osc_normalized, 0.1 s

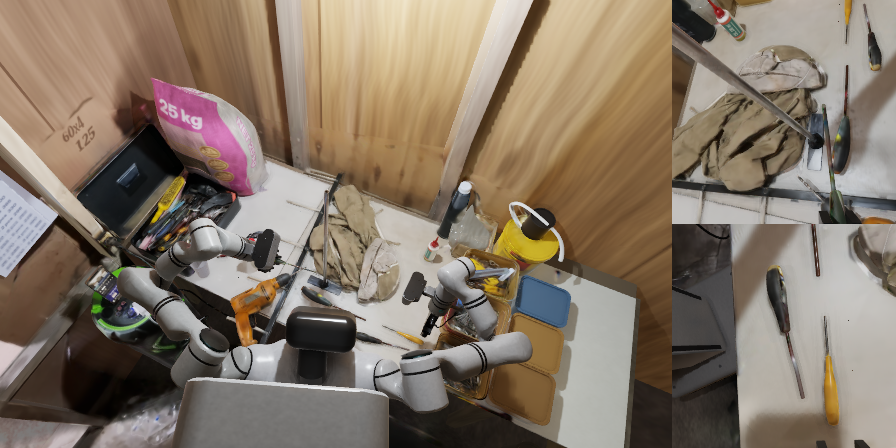R 209 -317 134, -16 5 -99, 91 -37 -17, 27. L 331 149 283, 28 -37 -89, -92 18 -36, 16. Camera -180 -49 1373, 51 3 -86, 8 -100 2

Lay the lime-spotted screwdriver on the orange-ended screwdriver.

[0.000, 0.000, 0.000, 0.000, 0.000, 0.000, 0.14, 0.014, -0.065, -0.196, -0.052, 0.045, -0.033, 1.00]
